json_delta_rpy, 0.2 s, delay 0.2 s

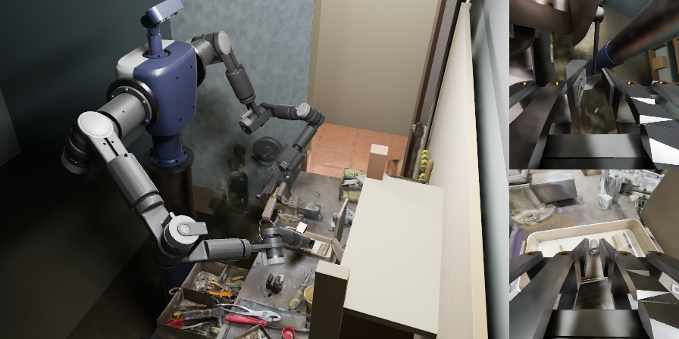R 548 -43 29, 19 72 -67, 96 -26 0, 16. L 320 203 36, -45 -44 -78, -89 12 44, 25. Camera 782 -1242 1161, -28 78 -56, 94 34 0

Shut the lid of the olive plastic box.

{"right": {"position": {"x": -0.3, "y": 0.1, "z": -0.3}, "grip": 0.35}, "left": {"grip": 0.35}}
